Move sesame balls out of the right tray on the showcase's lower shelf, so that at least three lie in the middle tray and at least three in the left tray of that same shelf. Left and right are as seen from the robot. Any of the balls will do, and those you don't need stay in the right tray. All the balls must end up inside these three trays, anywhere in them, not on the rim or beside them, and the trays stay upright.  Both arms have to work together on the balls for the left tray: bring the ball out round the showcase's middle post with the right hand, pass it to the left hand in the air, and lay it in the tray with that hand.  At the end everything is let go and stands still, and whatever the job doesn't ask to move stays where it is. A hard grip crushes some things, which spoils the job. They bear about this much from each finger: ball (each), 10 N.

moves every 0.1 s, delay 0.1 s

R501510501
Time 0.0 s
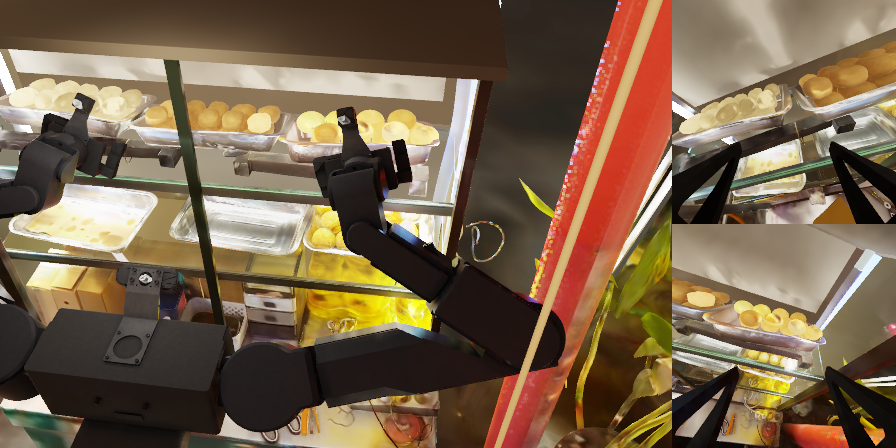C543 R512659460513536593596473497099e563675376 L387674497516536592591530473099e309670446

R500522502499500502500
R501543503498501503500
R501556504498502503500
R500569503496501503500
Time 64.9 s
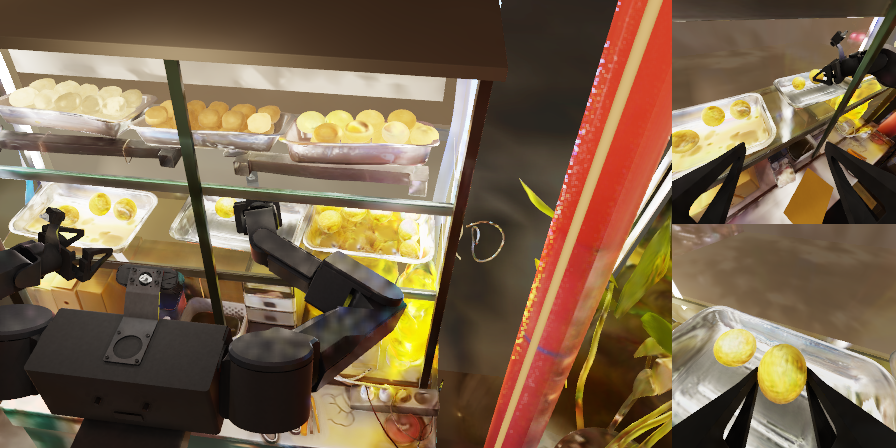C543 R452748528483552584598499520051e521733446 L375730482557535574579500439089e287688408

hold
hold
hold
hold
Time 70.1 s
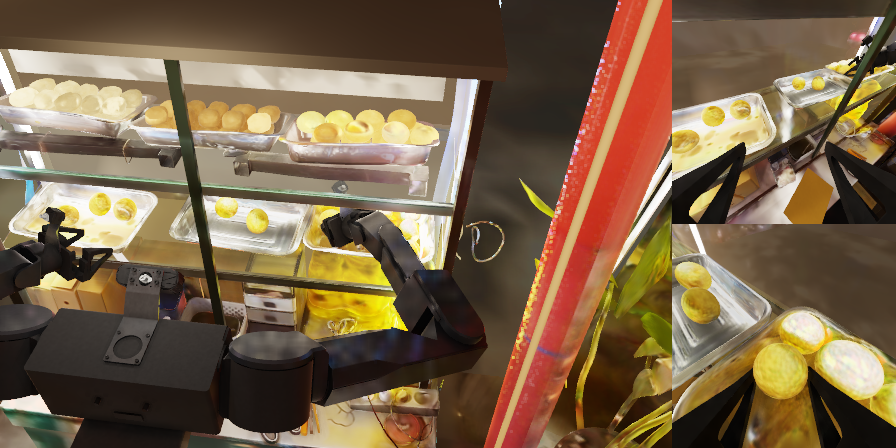C543 R498754520454556569583500556054e552721417 L375730482557535574579500439089e287688408

R493496503
R494496502
R496497502
R499498501
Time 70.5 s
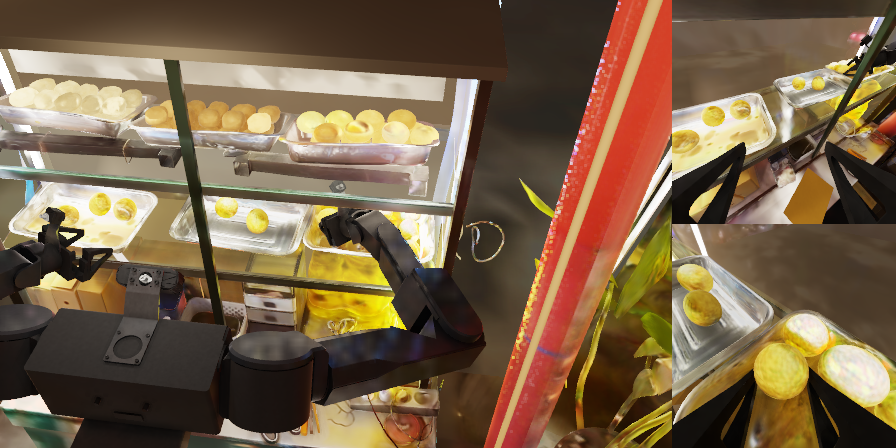C543 R496753521453555569583500556053e552721418 L375730482557535574579500439089e287688408

hold
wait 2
R499494499503500503500
R499489498506500505500
R501485494507500505500
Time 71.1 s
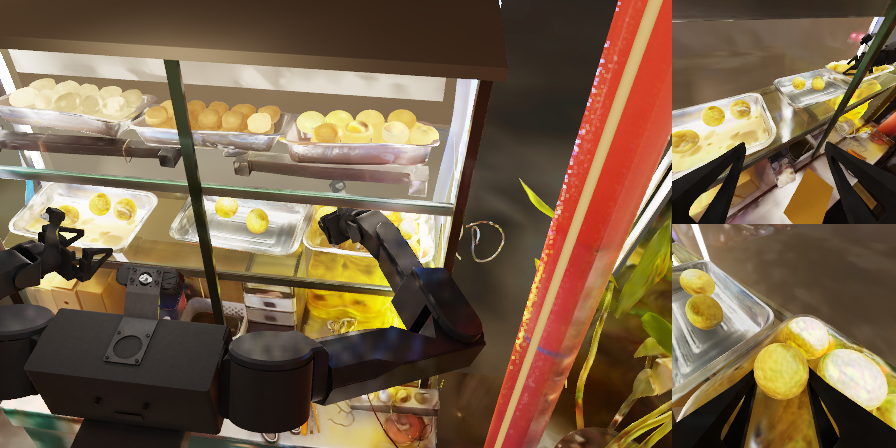C543 R495751522452551572583500556053e552721417 L375730482557535574579500439089e287688408

R500482490507500506500
R501481486509502507500
R501479484511504509500
R490483484512506510500
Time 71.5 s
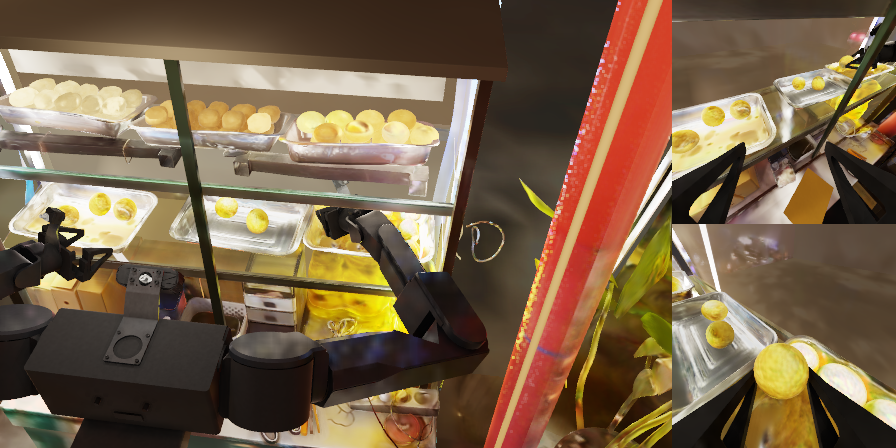C543 R494741521450534580585500553053e553723414 L375730482557535574579500439089e287688408

R482486486513508511500
R466492487510509509500
R455496490506510507500
R441499488501508505500
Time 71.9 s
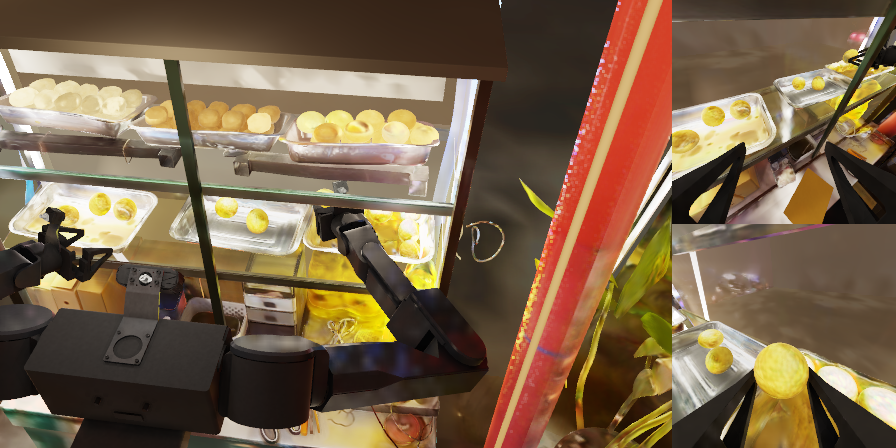C543 R490737520466516593594503534053e550730414 L375730482557535574579500439089e287688408

R443504486495509501500
R452511482487511497500
R456512480482512496500
R461501480483511496500
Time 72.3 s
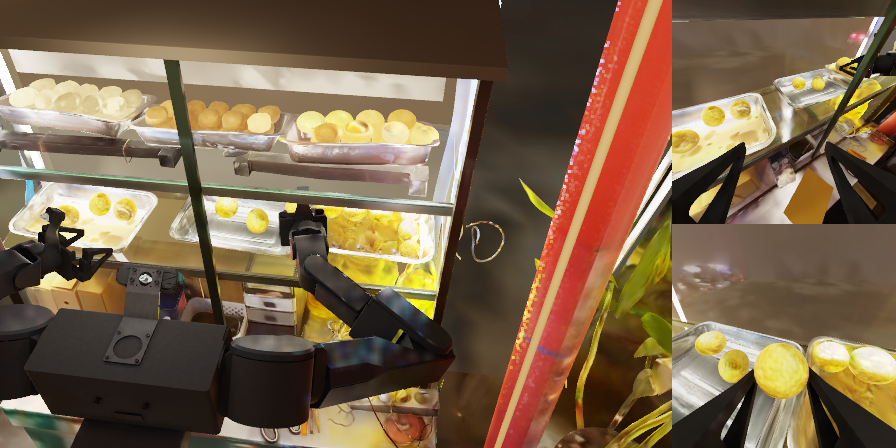C543 R475743515489535593599504510053e539735428 L375730482557535574579500439089e287688408

R466499481483511496500e467468552
R476504485483510497500e471464544
R481506490485508497500
R491509495488508498500
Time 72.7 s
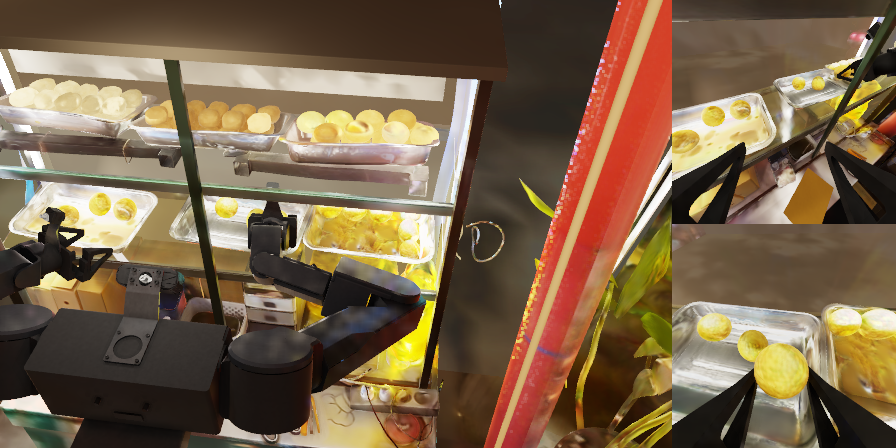C543 R465744508504559581600503492053e527726445 L375730482557535574579500439089e287688408

R497511500490506497500
R501510501493504499500
R501509501495502500500
R501508500496501500500
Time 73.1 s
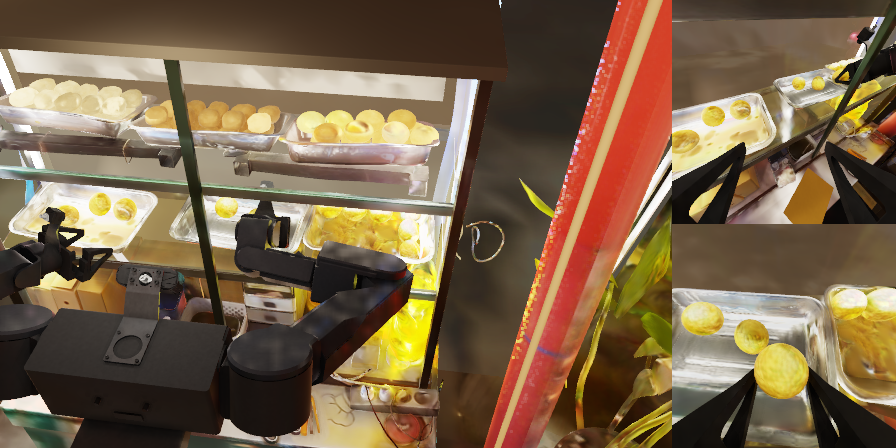C543 R464748509510567574599500486053e522720450 L375730482557535574579500439089e287688408

R500509499496501500500
R499506499
R499504499
R499504499
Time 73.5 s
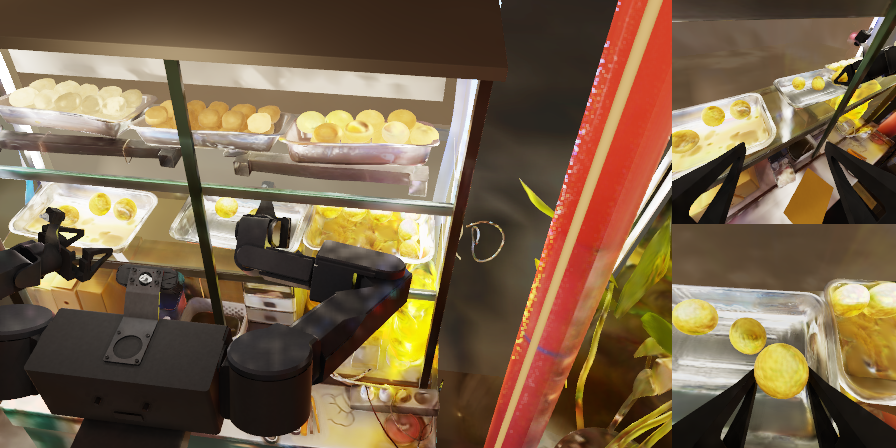C543 R464749509511568573599500485053e522720450 L375730482557535574579500439089e287688408

R499503499
R499503498
R499503498
R499502499
R499502499
R500502499
R500502499
hold
R500501499500500500518
R500500499500500500518
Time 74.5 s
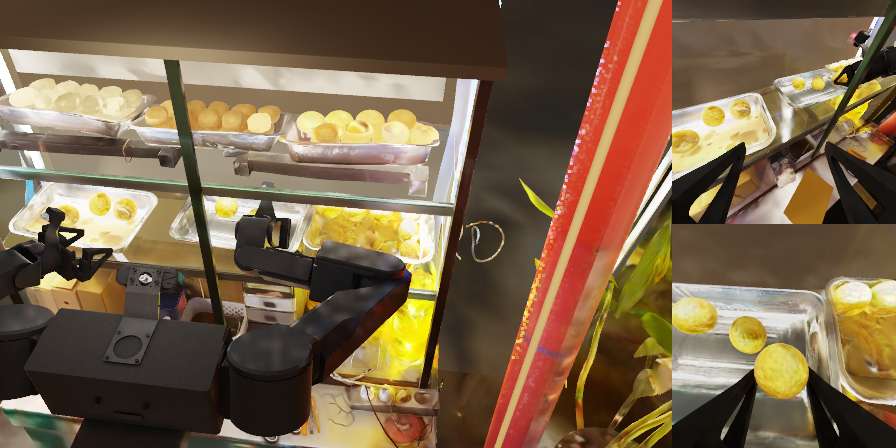C543 R464749509511569572599500485060e522720451 L375730482557535574579500439089e287688408

R500493497503499500511
R500485496507499499500
R499484496511496498500
R499482500515493498500
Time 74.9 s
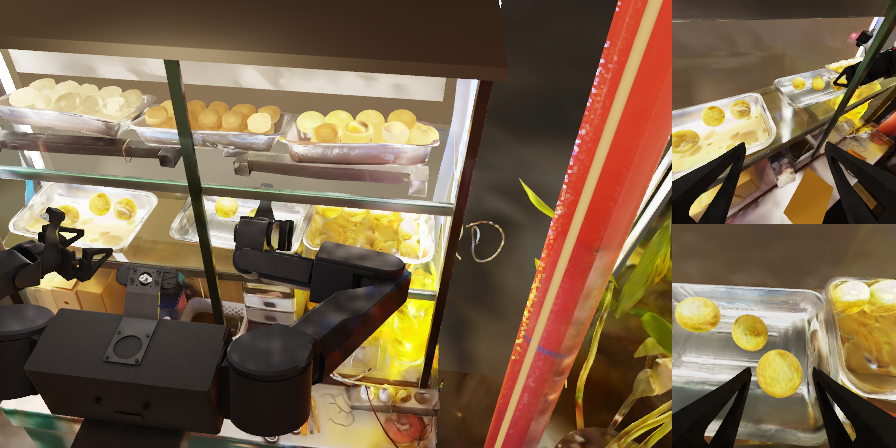C543 R462747508509563577599500488070e522722449 L375730482557535574579500439089e287688408

R503491495517493499500
R508502489519494499500
R509506480517494500500
R508502474515494501500e520542462
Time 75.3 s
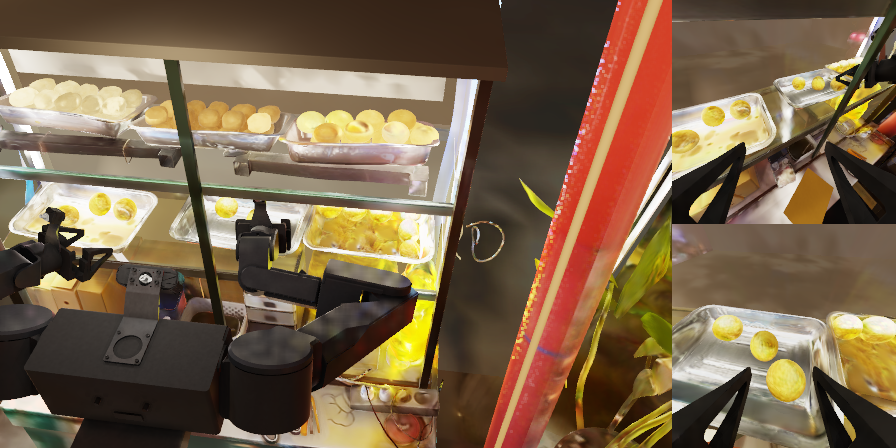C543 R461744506501540592600499499070e527731442 L375730482557535574579500439089e287688408

R511493467513493503511e525533458
R515493460509493505511
R518486457504492505516
R518483457499492506511
